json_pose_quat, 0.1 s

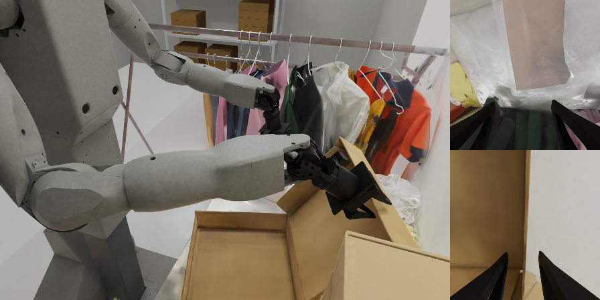R 837 -62 388, 80 22 -56, 53 17 83, 40. L 563 407 180, 25 3 -97, -95 22 -23, 72. Base. Camera 678 -579 830, -27 78 -56, 95 32 0
{"right": {"position": [0.837, -0.062, 0.388], "rotation": [0.288, 0.526, 0.708, 0.372], "gripper": 0.040}, "left": {"position": [0.563, 0.407, 0.180], "rotation": [0.105, -0.621, 0.774, -0.067], "gripper": 0.072}, "base": [0.000, 0.000, 0.000]}

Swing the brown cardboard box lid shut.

{"left": {"position": [0.562, 0.401, 0.188], "rotation": [0.110, -0.616, 0.776, -0.073], "gripper": 0.073}}
